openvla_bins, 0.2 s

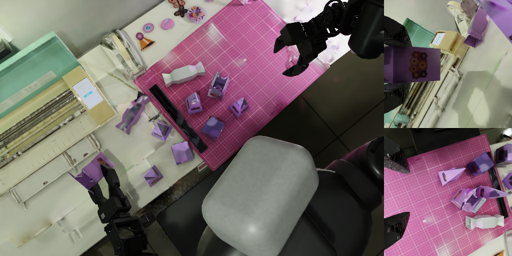R 273 -204 990, -34 26 91, -32 -94 15, 68. L -295 136 987, -50 -73 46, -66 67 34, 50. Camera 1130, 0 -19 -98

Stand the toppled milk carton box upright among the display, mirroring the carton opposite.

128 128 128 128 128 128 186 138 122 130 132 110 173 25
